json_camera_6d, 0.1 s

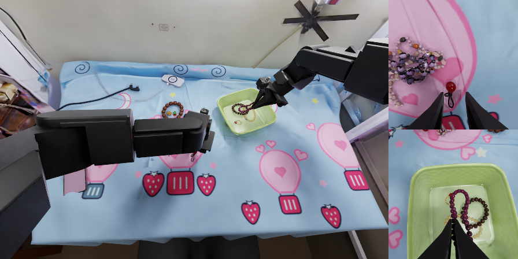R 223 -85 632, -58 51 64, -27 -85 45, 4. L 9 66 610, 1 49 87, 96 24 -14, 29. Base. Camera 599, 0 -49 -87
{"right": {"position": [0.223, -0.085, 0.632], "rotation": [-0.772, -0.090, -0.629, -0.265, -0.854, 0.448], "gripper": 0.004}, "left": {"position": [0.009, 0.066, 0.610], "rotation": [0.273, -0.841, 0.467, 0.962, 0.235, -0.139], "gripper": 0.029}, "base": [0.000, 0.000, 0.000]}

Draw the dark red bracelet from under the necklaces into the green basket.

{"right": {"position": [0.224, -0.075, 0.646], "rotation": [-0.779, -0.092, -0.620, -0.259, -0.853, 0.452], "gripper": 0.000}, "left": {"position": [0.008, 0.066, 0.616], "rotation": [0.265, -0.842, 0.470, 0.964, 0.230, -0.131], "gripper": 0.030}, "base": [0.000, 0.000, 0.000]}
